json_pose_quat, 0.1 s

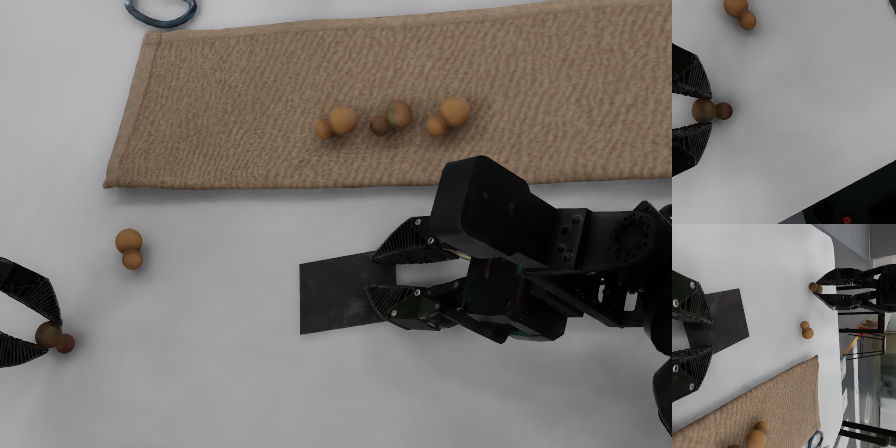R 396 89 10, 13 90 -41, 99 -14 0, 20. L 338 396 20, -9 -22 -97, -94 33 1, 23. Camera 149 -211 710, 35 41 -84, 14 -91 -39
{"right": {"position": [0.396, 0.089, 0.010], "rotation": [0.357, -0.634, -0.549, -0.412], "gripper": 0.020}, "left": {"position": [0.338, 0.396, 0.020], "rotation": [0.101, 0.574, -0.810, 0.065], "gripper": 0.023}}

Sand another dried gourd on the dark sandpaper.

{"right": {"position": [0.392, 0.086, 0.001], "rotation": [0.355, -0.639, -0.550, -0.404], "gripper": 0.019}, "left": {"position": [0.338, 0.392, 0.029], "rotation": [0.114, 0.583, -0.799, 0.091], "gripper": 0.000}}
